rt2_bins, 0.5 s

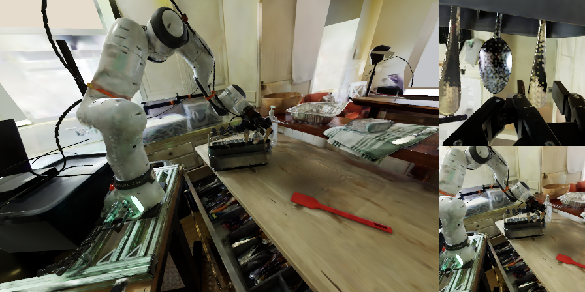R 537 117 217, 18 -94 -30, 98 21 -6, 33. Camera 291 -451 451, 5 90 -43, 99 -11 -11

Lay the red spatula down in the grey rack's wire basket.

0 138 126 176 136 132 131 98
